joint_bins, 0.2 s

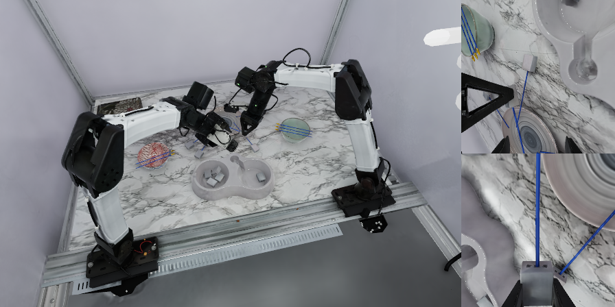R joints 39 124 105 -63 -20 -8, 316 -72 91, -10 34 -93, 72 -62 -31, 23. L joints -46 105 79 -30 21 102, 276 20 134, 11 -62 -78, -39 69 -61, 45. Camera -263 151 768, 58 -16 -80, -27 -96 0

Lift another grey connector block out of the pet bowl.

119 128 126 128 133 104 26 117 136 140 114 118 130 124
